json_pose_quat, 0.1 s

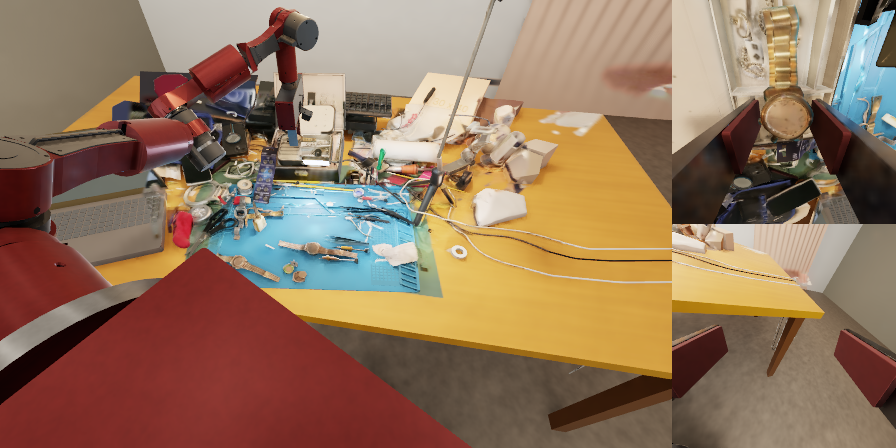R 428 -425 89, 94 -1 -33, 9 -95 29, 92. L 644 601 131, 0 0 -100, -84 -54 0, 40. Base. Head 37 49. Camera 81 35 656, 53 39 -75, 60 -80 0
{"right": {"position": [0.428, -0.425, 0.089], "rotation": [0.091, 0.808, 0.122, 0.570], "gripper": 0.092}, "left": {"position": [0.644, 0.601, 0.131], "rotation": [0.001, 0.877, -0.480, 0.002], "gripper": 0.040}, "base": [0.000, 0.000, 0.000], "head": [0.649, 0.851]}

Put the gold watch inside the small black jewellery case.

{"left": {"position": [0.645, 0.601, 0.128], "rotation": [-0.001, 0.878, -0.478, 0.002], "gripper": 0.000}, "head": [0.647, 0.849]}
